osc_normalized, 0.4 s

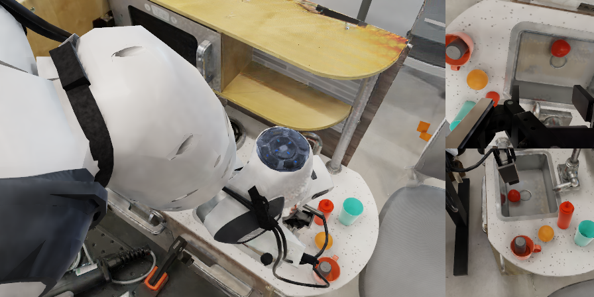R 528 -229 153, 17 3 -99, -20 98 0, 62. Camera 189 -356 896, 46 35 -82, 61 -79 0

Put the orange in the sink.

[0.131, -0.251, -0.048, -0.002, 0.004, -0.101, -0.40]
